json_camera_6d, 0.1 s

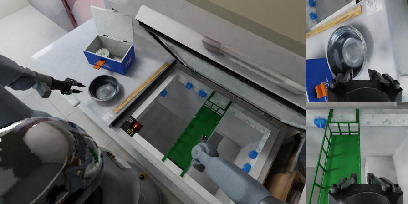R 308 204 899, 37 0 93, 77 56 -30, 24. L -405 -75 939, 50 7 86, -61 74 29, 37. Camera 883, 0 -48 -88
{"right": {"position": [0.308, 0.204, 0.899], "rotation": [0.518, -0.831, -0.205, 0.774, 0.557, -0.302], "gripper": 0.024}, "left": {"position": [-0.405, -0.075, 0.939], "rotation": [0.616, 0.670, -0.415, -0.606, 0.739, 0.295], "gripper": 0.037}}

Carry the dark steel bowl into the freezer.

{"right": {"position": [0.308, 0.204, 0.899], "rotation": [0.519, -0.830, -0.205, 0.773, 0.558, -0.302], "gripper": 0.024}, "left": {"position": [-0.404, -0.070, 0.938], "rotation": [0.567, 0.712, -0.414, -0.632, 0.698, 0.337], "gripper": 0.036}}
